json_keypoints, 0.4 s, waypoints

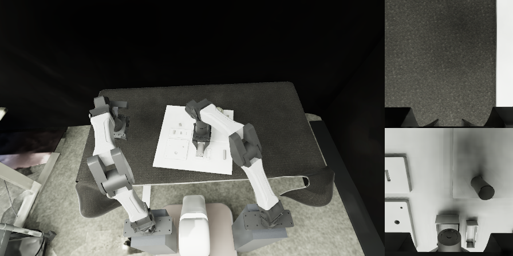R 329 9 57, -6 2 -100, -17 -98 -1, 29. L 359 365 138, 37 -5 -93, -14 -99 0, 33. Camera -164 48 996, 55 -1 -84, -5 -100 -3
{"right": {"points": [335.7, 6.3, 177.0, 332.9, 33.0, 57.5, 324.4, -15.6, 57.0]}, "left": {"points": [315.4, 371.2, 249.3, 355.6, 338.2, 137.9, 363.3, 391.1, 137.8]}}

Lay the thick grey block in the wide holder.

{"right": {"points": [337.5, 8.3, 178.6, 335.1, 22.6, 59.1, 331.7, 2.9, 58.5]}, "left": {"points": [315.4, 371.2, 249.6, 355.6, 338.3, 138.2, 363.3, 391.0, 138.1]}}
